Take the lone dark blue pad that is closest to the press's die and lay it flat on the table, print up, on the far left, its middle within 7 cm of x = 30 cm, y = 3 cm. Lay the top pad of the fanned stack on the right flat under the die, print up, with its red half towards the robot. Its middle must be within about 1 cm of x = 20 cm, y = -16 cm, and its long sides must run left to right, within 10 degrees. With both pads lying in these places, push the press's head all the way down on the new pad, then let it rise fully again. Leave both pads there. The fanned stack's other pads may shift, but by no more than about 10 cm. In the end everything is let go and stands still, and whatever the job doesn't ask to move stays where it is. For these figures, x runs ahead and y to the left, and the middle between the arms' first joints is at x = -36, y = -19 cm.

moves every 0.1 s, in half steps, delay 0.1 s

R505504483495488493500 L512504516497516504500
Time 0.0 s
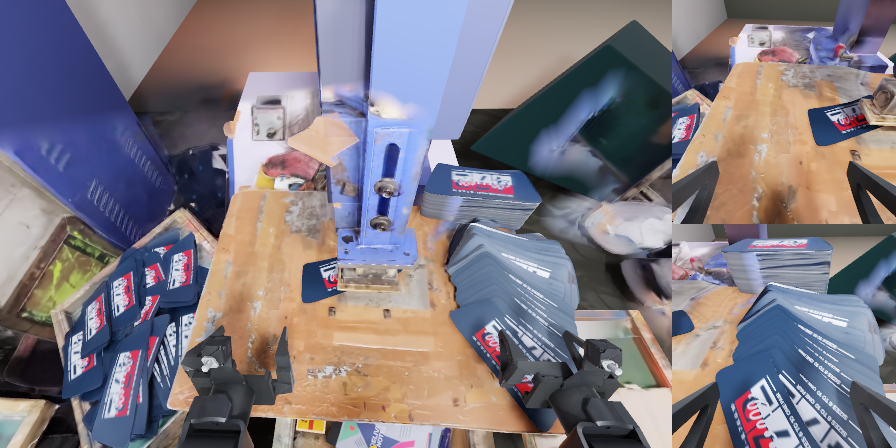C553 R576624292502537593600500498099e589634174 L465621293504535594600497497099e449634178

R512512463490476486500 L524512530493532505500
R528510450489472480500 L513514543492536511500
R531512448487474480500 L515516545490536513500
R528508452489474480500 L522522542488536510500
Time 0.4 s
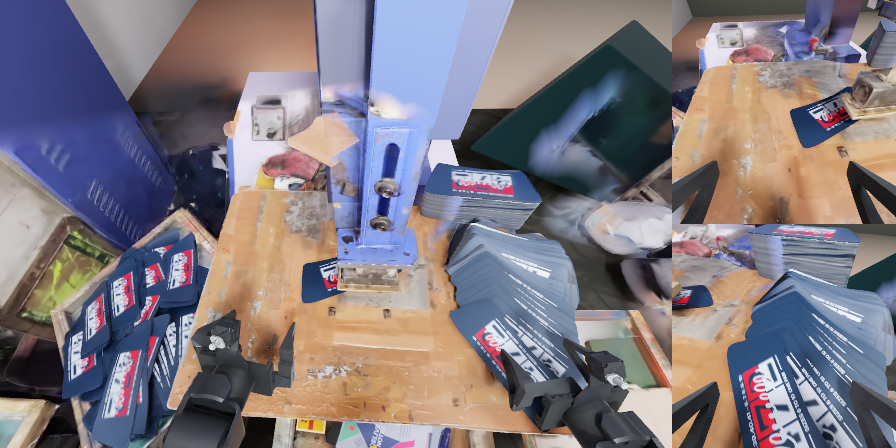C553 R576626286488542590598494516099e598630170 L469622298522539589597500476099e442632184

R526506453491472482500 L521520544490536511500
R530508452489474480500 L517522543490536511500
R532510452489474480500 L517522543488534510500
R525514459491476482500 L515524543488534510500
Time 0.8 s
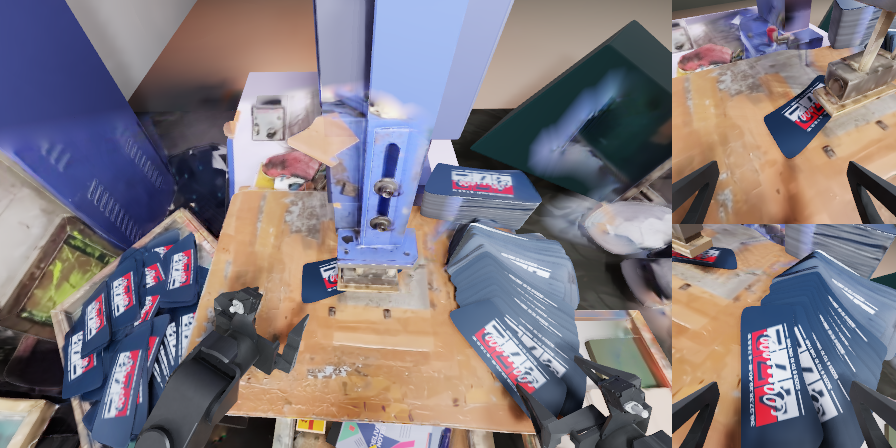C553 R578628277474551582591484538099e614623165 L475624306543545578587503450099e431626198

R524522465491480482500 L517522543489536508500
R513540484493488491500 L513526545488534510500
R512560500497498495500 L511524546488534510500
R510558502492504499500 L515524543488534510500
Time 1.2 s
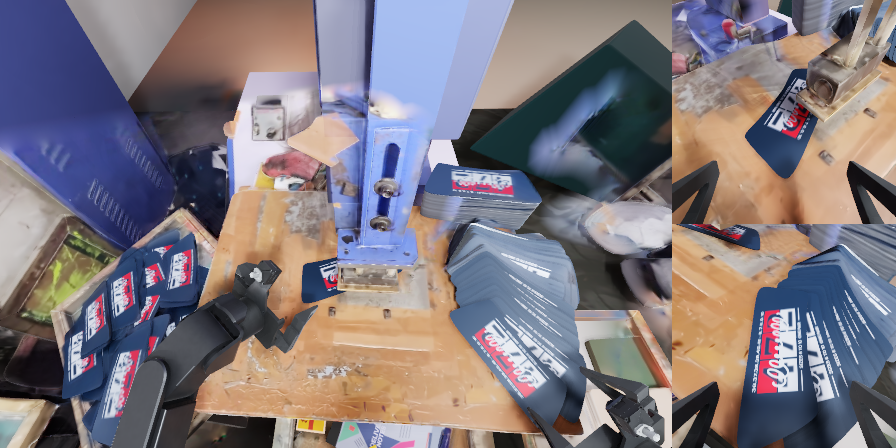C553 R581631273469554578584477550099e623617163 L481626313559552561570505428099e425618214

R505540495490504500500 L511524544488532510500
R501518494 L511524542487534508500
R503516494 L509526544486532510500
R503516494 L509530542487528508500
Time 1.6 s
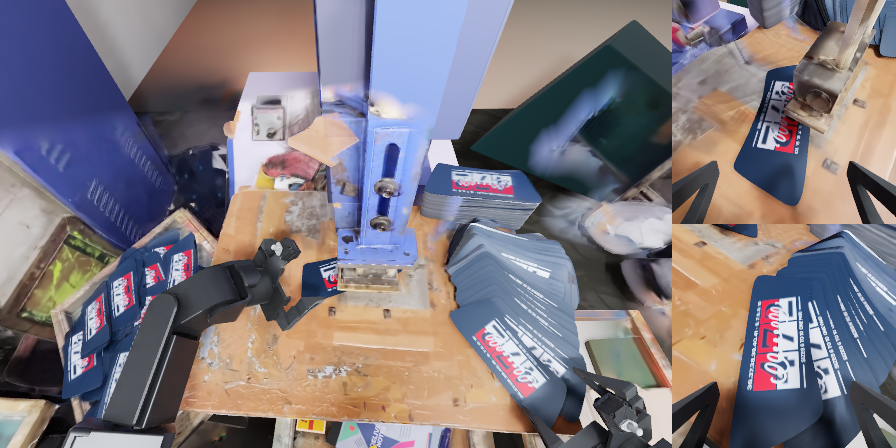C553 R581635273469555578584478549099e622617163 L486629320570559540547504412099e425606231

R503516494 L513534534487526508500
R503514494 L519530519487516504500
R503510496 L518530511492504501500
R502506498 L514532500
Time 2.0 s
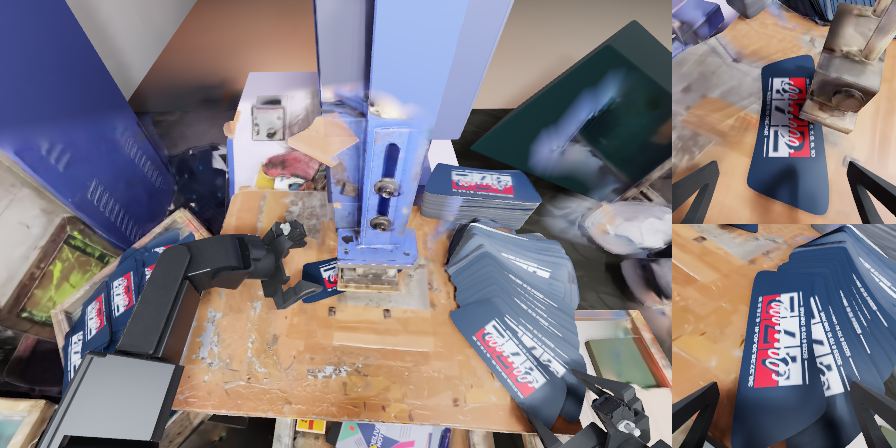C553 R581636273470556577584478549099e622617163 L486632326572564527534502406099e428595245

L515530496
L521524497
L520522499
L518520499
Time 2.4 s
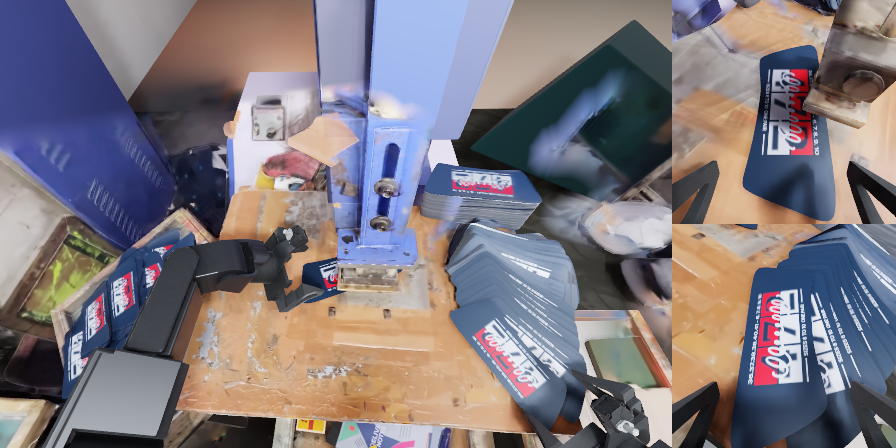C553 R581637273470557577584478549099e622617163 L487637326572564527534501406099e429594245

L516516501
L518512503
L518506503
L516502501
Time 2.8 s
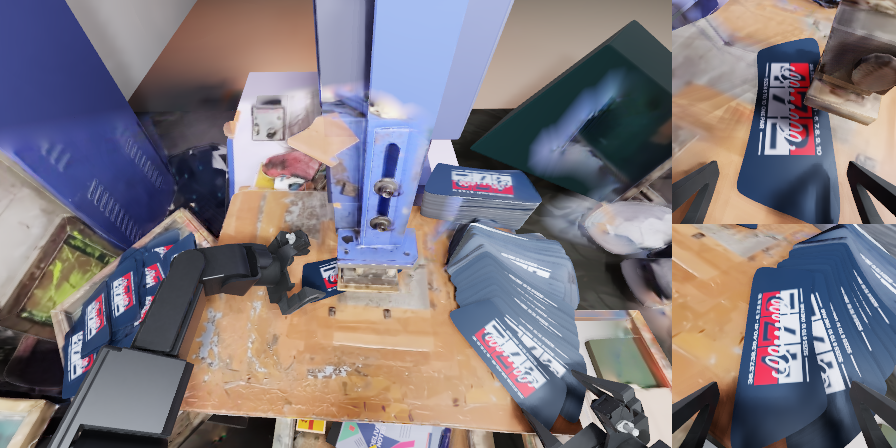C553 R581637273470557577584478549099e622617163 L487640326572564527534501406099e430594246

L514500500
L514500500
L514500500
L514500500
L510500500
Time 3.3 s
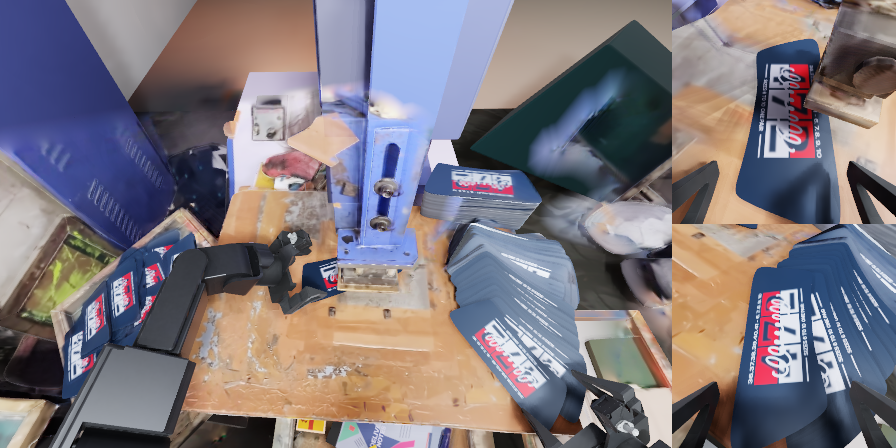C553 R581637273470557577584478549099e622617163 L489640327572564526534500406099e431594246

L504500499
hold
hold
R499510504502500498500 L504512499500502500500
R499522506503502494500 L507524497
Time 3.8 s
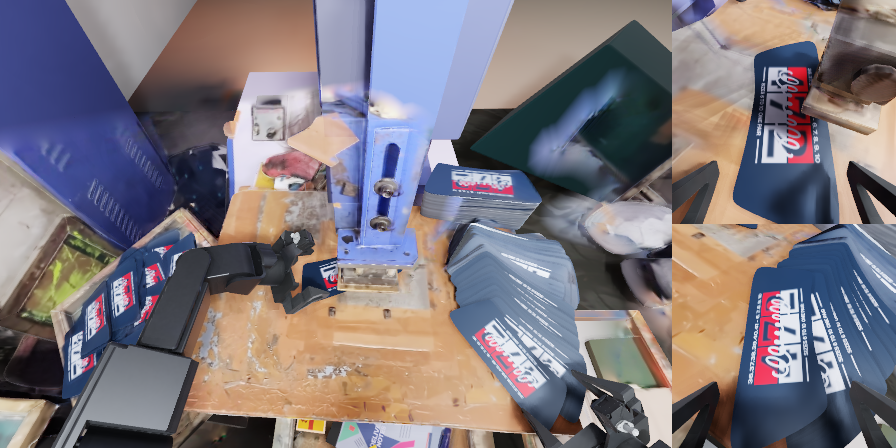C553 R582637273470556577584477549099e621617163 L489640327572564526533501406099e431594247

R497528504 L507528495
R495522503 L505526497
R501518504 L502524498
R501516504 L502522498
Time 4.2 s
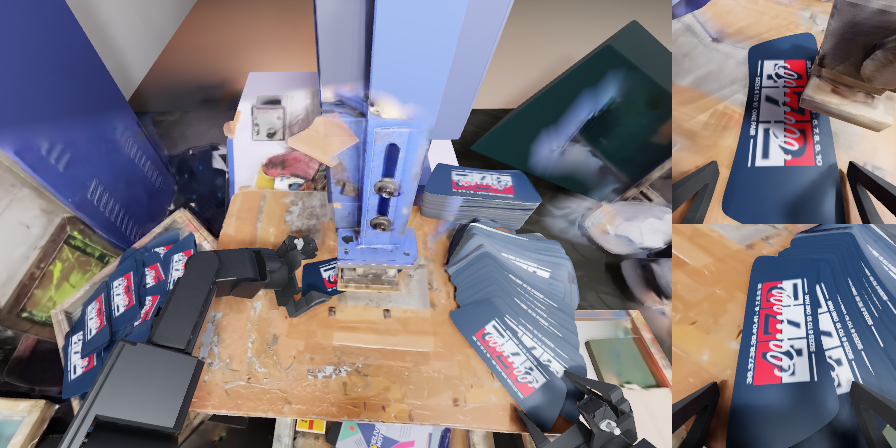C553 R581641273472557578584476548099e620618163 L490644326573564525532501405099e432594248

R499512504 L502514498
R500510502 L501514496
R502510502 L501514494
R500510502 L501514494
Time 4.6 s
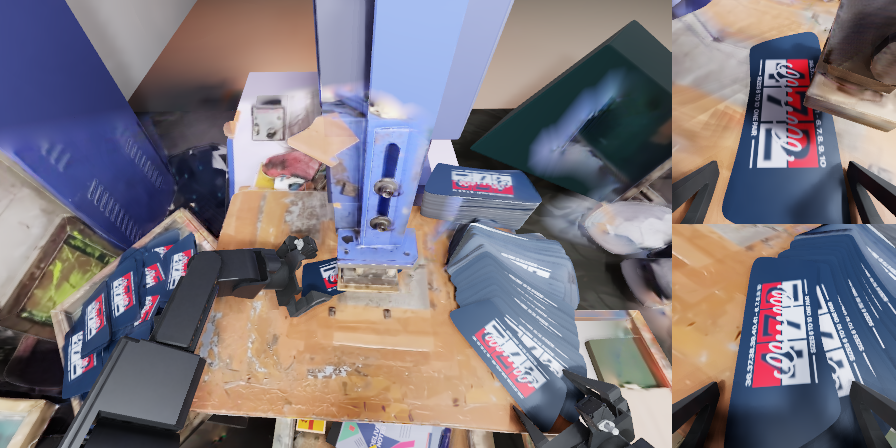C553 R581642274472555578584475548099e620619163 L491645327573563526533501405099e433593248

R502510502498500500495 L501514494498502502495
R500510500498500500495 L501514494498502502495
R504510501498500500495 L501514496497500504495
R506508501498500500495 L499512496497498504495
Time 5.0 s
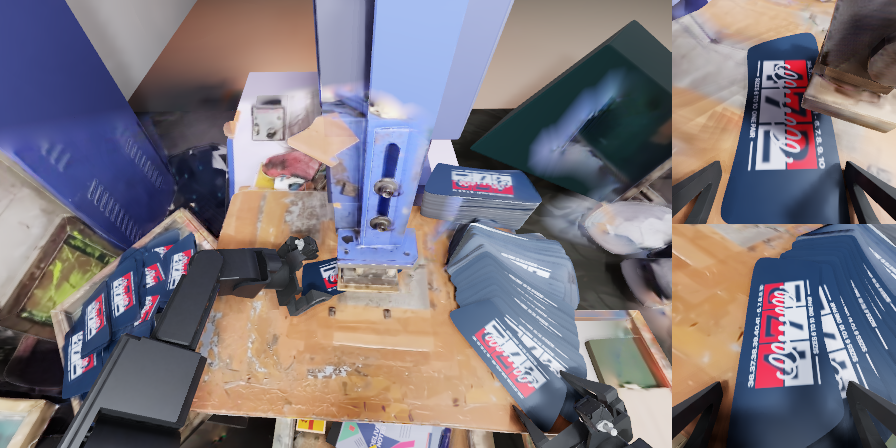C553 R580642274471555578584475549093e619619163 L491645327573563525531501405095e433592249

R506508503498502500495 L499510496498498502495
R508508503498502500495 L497510495498498500495
R508506503498502500495 L497510495498498500495
R510506502498502498495 L497510495500498500495
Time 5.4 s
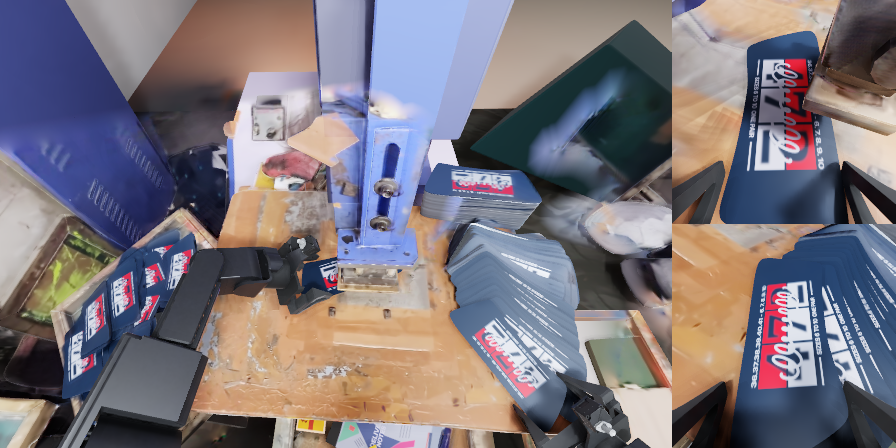C553 R580642274470555578584476549086e619619163 L491645327573564525531501405089e434592249

R510508502498502498495 L497510495500498500495
R512506502498504498495 L497510495498500500495
R512506504498504498495 L497510493498500498495
R510506502498502498495 L497512493498500500507
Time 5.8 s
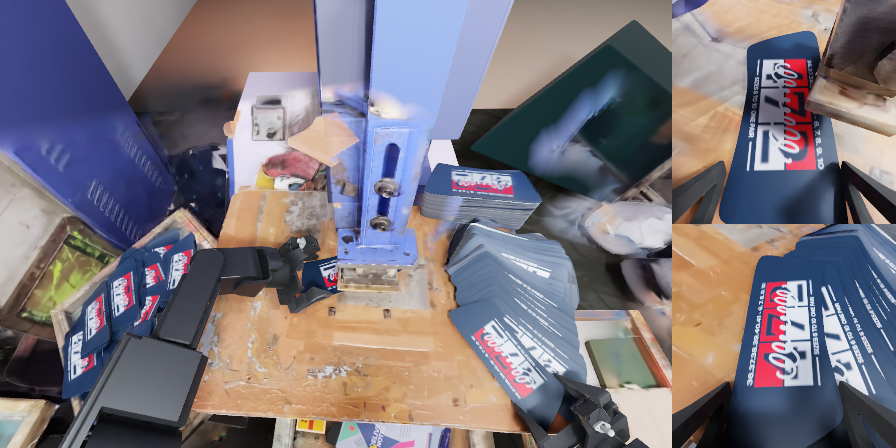C553 R580642274470555578584476549080e619619163 L491645327573564525532501405088e434592249

R510506502498502498495 L497510493
R510506502498502498495 L497510493
R508494501498502498507 L493498493
R506484499 L489486494
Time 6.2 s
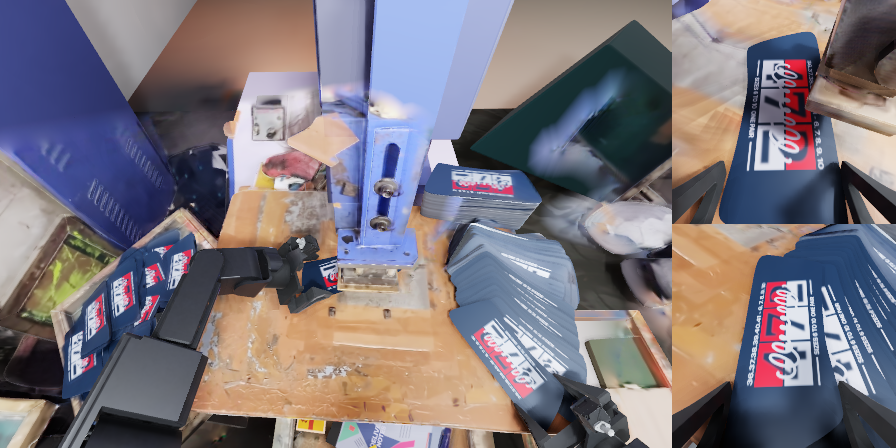C553 R580642274470556578584476549079e619619163 L491645327572564525532501405088e434593249

R504474499 L486474496
R498464500 L486466496
R496464501 L486470500
R497466504508498501500 L485472508507498497500
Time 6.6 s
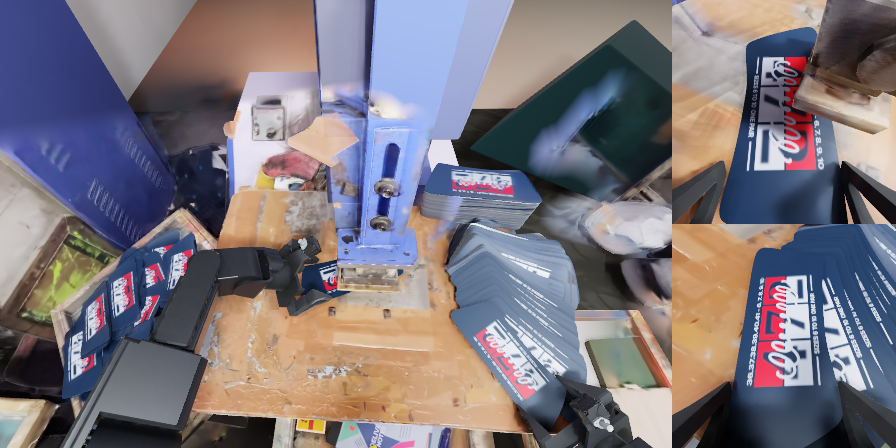C553 R580643273472559576584477549079e619619163 L491644325571566522531498405088e433594248

R497466504508498501500 L488474510507498497500
R497466504508498501500 L491474509505500495500
R497466504508498501500 L490476511505498497500
R497466504508498501500 L488478512
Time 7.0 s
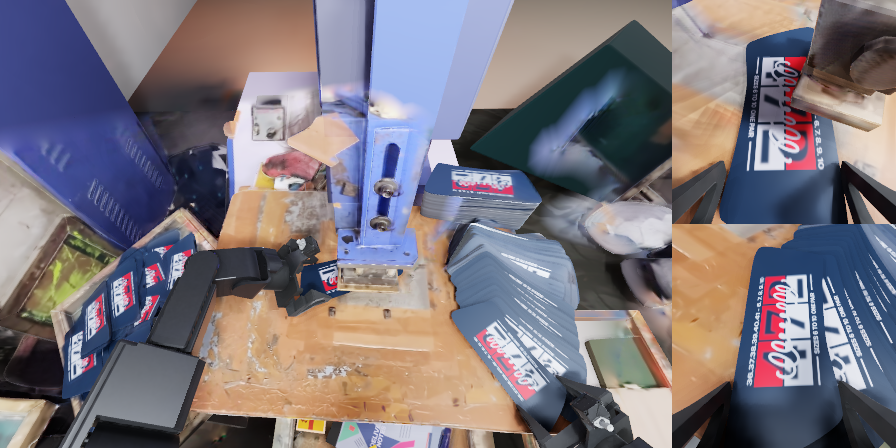C553 R580642273473559576584477548079e619619163 L490644325572566522531498405088e433594248

R495474503506498501500 L490478511505498497500
R496484501 L495484505
R498492500 L499490504
R500496500 L502494502
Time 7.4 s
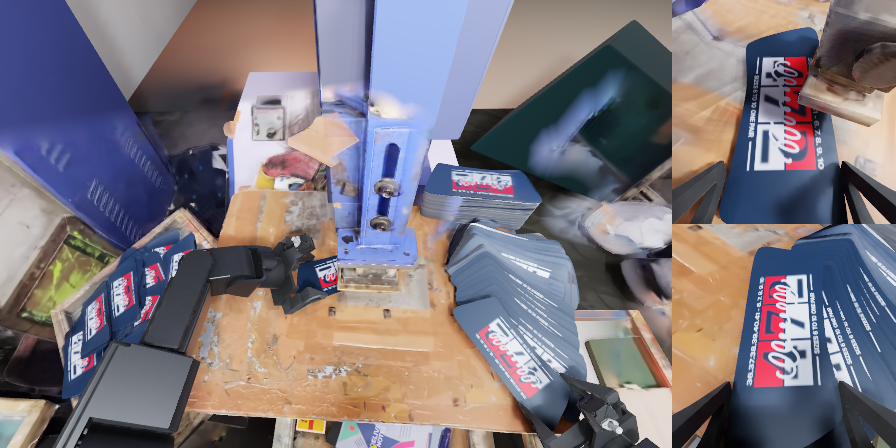C553 R580639273472557577584476548079e620619163 L489642326572565524532499405088e431594247

hold
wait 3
R478502511498488502500 L469494503500490502500
R458502522493476503500 L441492503500480502500
R459504528494476501500 L429498499502478502500
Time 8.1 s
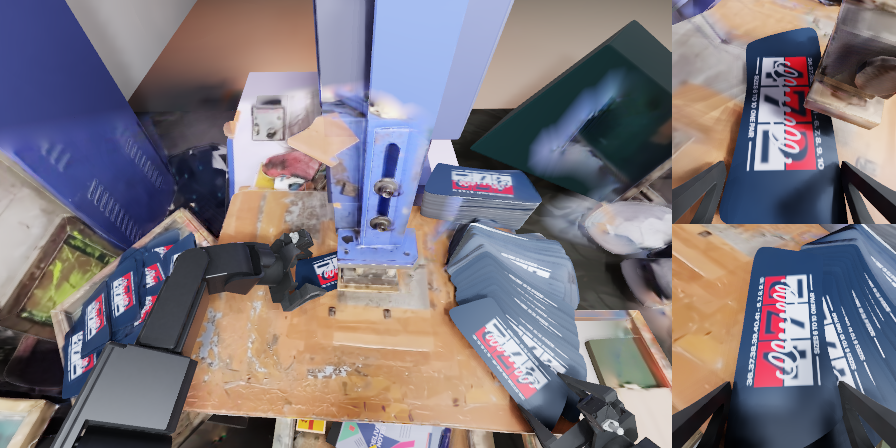C553 R577637274467557575582478553079e621618165 L486639327571565528536500407088e430594246

R463514528492476501500 L429516491497478504500
R456524523488472502500 L438508496498478502500
R463520527490478500500 L445502501500482500500
R465516527490478500500 L438504506500484500500
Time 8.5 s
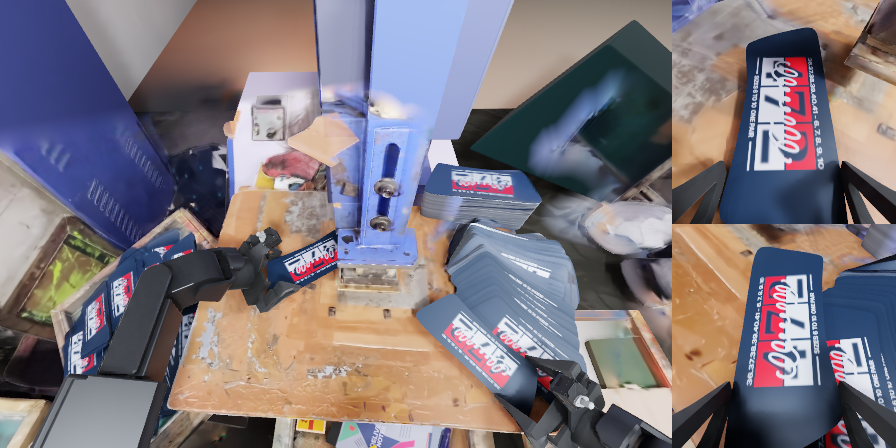C553 R568637279452558566571481568079e623617178 L472639328564566538551501414088e423598239

R456522523488474502500 L432510509498482500500
R463520527490478500500 L434514508496484499500
R456520531489474502500 L438528506496484501500
R443522529485466504500 L444538507496486501500
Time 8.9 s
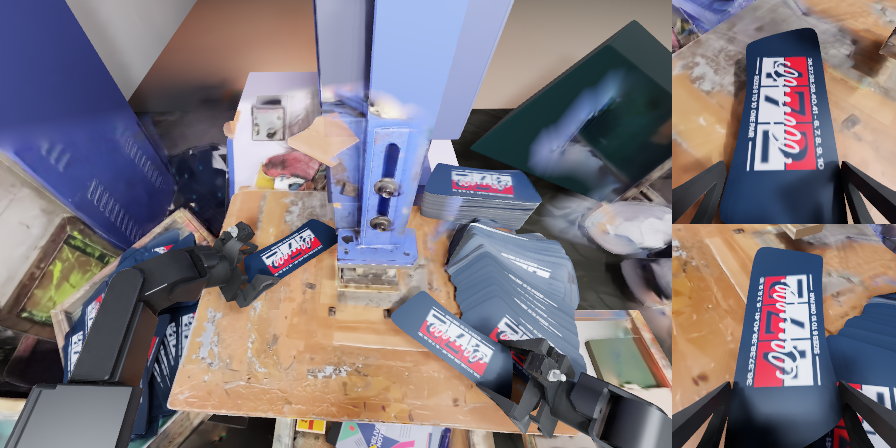C553 R560637283440560553557485581079e624616191 L461637331561565546559502419088e419597236

R441522541486466502500 L465544501494492501500
R438520545486466502500 L478546497493494503500
R437524540483464505500 L492528499
R442524545483464503500 L498516498
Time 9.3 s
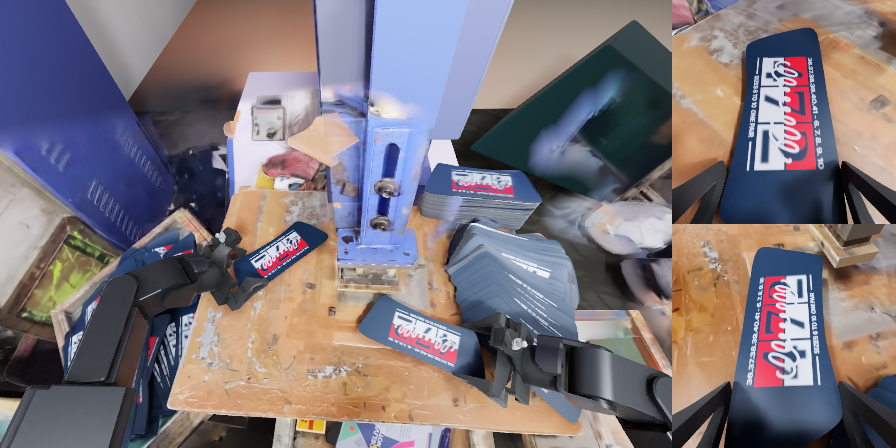C553 R548637289428562531533492594079e621612210 L455642331558565549564501423088e418596236

R453524555486472502500 L498514498
R451522563490478500500 L500514498
R469524540492488497500 L498514498
R473522540492490499500 L500508498
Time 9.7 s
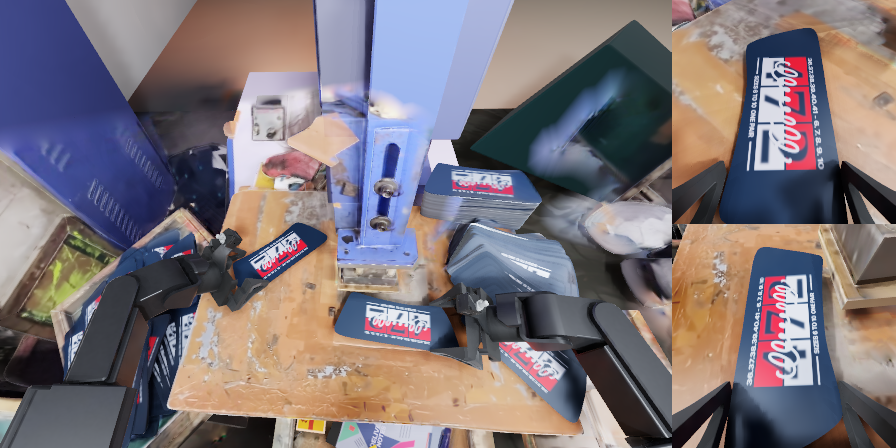C553 R539638299423562513514496599079e613605230 L455644331558565549564501423088e418596236

R474524548494486499500 L504504501
R478518551492492497500 L504502501
R472504550494492499500e459436579
R481520544494488497500e459422579
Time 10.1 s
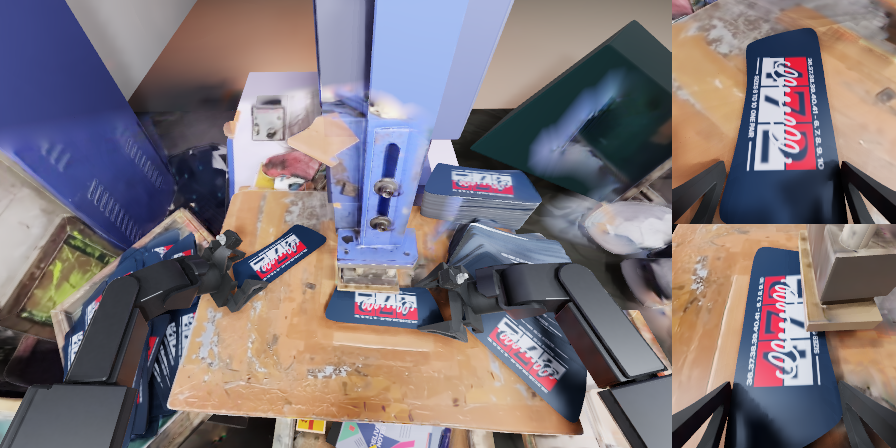C553 R535638308421560507506497600079e605598243 L455644331557566548564501423088e418596236

R491526543493490491500
R490514527493496495500
R487520516495496493500
R488528512495496495500
